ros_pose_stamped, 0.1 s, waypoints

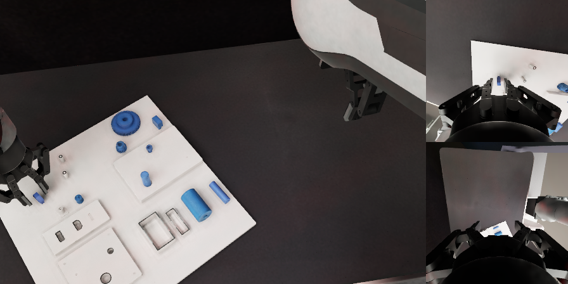R 339 -252 316, 2 -1 -100, -100 -3 -2, 85. L 416 261 40, -15 -9 -98, 54 -84 0, 28. Camera 1 -6 797, 51 -10 -85, -20 -98 0
right_pose: {position: {x: 0.3393, y: -0.2521, z: 0.3156}, orientation: {x: -0.717, y: 0.697, z: -0.012, w: 0.004}}
right_gripper: {position: 0.0850}
left_pose: {position: {x: 0.4163, y: 0.2607, z: 0.0396}, orientation: {x: 0.956, y: 0.279, z: -0.086, w: 0.023}}
left_gripper: {position: 0.0283}

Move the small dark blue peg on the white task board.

left_pose: {position: {x: 0.4163, y: 0.2607, z: 0.0396}, orientation: {x: 0.955, y: 0.282, z: -0.086, w: 0.024}}
left_gripper: {position: 0.0005}
